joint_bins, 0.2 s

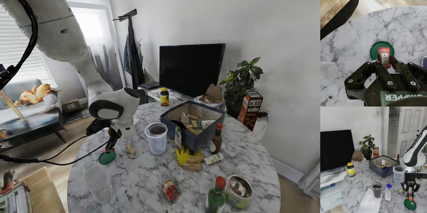R joints -2 25 12 -138 36 143 29, 380 148 65, -32 38 -87, 79 61 -2, 32. Camera 227 -353 524, 66 58 -47, 63 -77 -7

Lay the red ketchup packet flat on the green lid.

130 134 134 125 136 139 125 93
